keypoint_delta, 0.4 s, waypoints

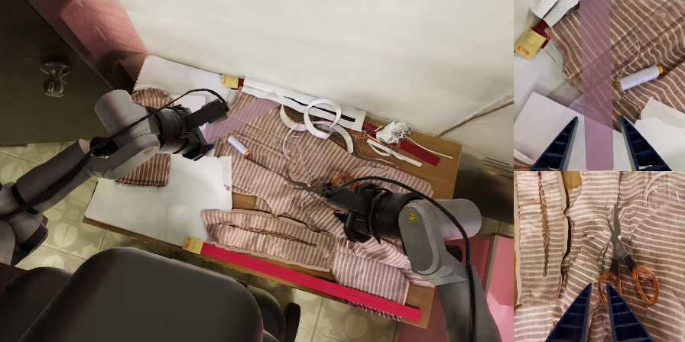R 185 950 71, -41 90 13, 33 1 94, 18. L -121 977 248, 39 90 21, 47 1 -89, 52. Camera 1006, 0 99 16, 100 0 0

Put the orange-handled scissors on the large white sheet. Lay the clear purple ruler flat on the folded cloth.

R500518500502501503499501495 L499511500497500504500500495
